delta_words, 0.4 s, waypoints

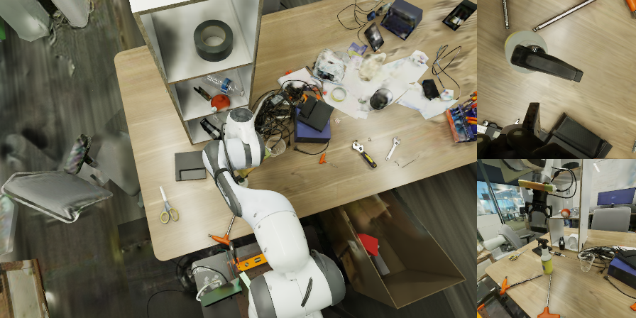R -6 1092 265, -6 96 -26, -72 -22 -66, 80. Camera 1427, 2 96 27, 100 -2 0

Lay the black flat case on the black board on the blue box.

R left 73 down 125 away 63 tipaway 8 ccw 30 tipleft 6
